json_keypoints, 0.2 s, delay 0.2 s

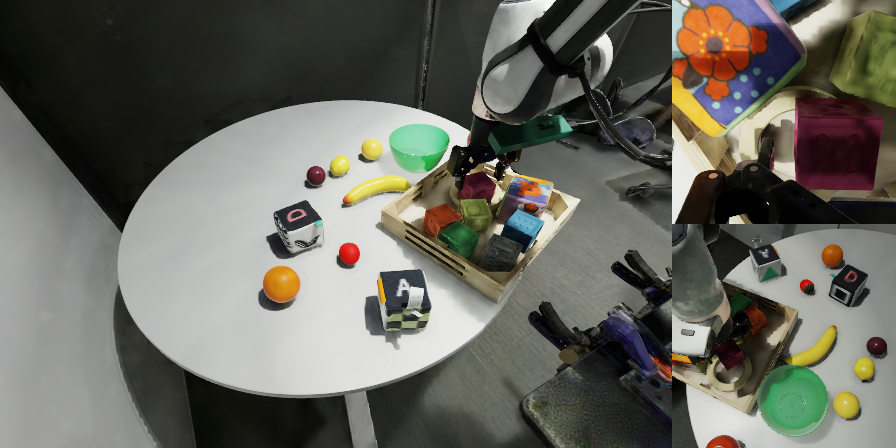R 549 36 67, -3 0 -100, 21 98 -1, 88. Camera 164 528 547, 65 -25 -72, -44 -89 -9
{"arm": {"points": [552.4, 36.1, 187.1, 537.8, -17.3, 67.6, 560.6, 88.5, 66.6]}}

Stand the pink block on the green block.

{"arm": {"points": [550.2, 35.2, 175.8, 538.1, -17.6, 55.8, 560.8, 88.2, 55.8]}}
